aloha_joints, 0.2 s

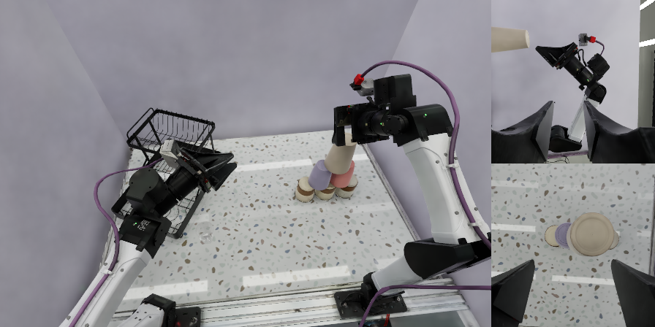R joints 5 89 115 -68 1 1, 365 -269 371, 74 6 -67, 8 -100 -1, 87. L joints -22 57 54 10 27 -95, 265 77 428, 64 -76 10, -3 10 99, 34. Camera -108 56 873, 63 -3 -78, -9 -100 -3
[-0.390, 0.992, 0.937, 0.169, 0.471, -1.657, 0.39, 0.091, 1.551, 2.009, -1.187, 0.013, 0.017, 0.99]

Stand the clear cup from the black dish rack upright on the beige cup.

[-0.390, 0.992, 0.937, 0.169, 0.471, -1.657, 0.38, 0.175, 1.462, 1.824, -1.034, 0.017, 0.053, 1.00]
